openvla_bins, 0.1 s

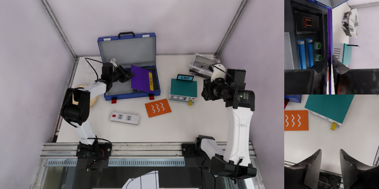R 320 -10 777, -16 -23 96, 97 -23 11, 32. L -66 -128 1024, 64 -40 66, 47 -48 -74, 5. Camera 962, -3 -50 -86

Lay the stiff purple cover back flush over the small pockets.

128 128 128 128 128 128 100 130 128 129 128 128 128 0
